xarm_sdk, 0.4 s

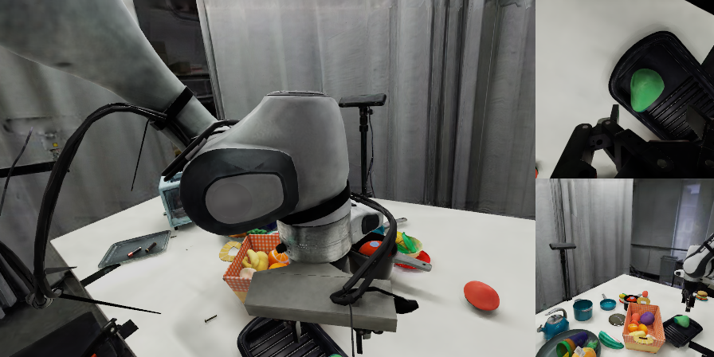R 396 -321 122, 0 0 -100, -43 90 -1, 83. Camera 174 -476 471, 67 67 -31, 66 -73 -15
arm.set_servo_cartesian([396.2, -321.2, 122.4, -179.7, 0.1, -154.8])
arm.set_gripper_position(808)

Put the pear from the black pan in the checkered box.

arm.set_servo_cartesian([398.6, -321.4, 121.1, -179.7, 0.2, -154.6])
arm.set_gripper_position(816)
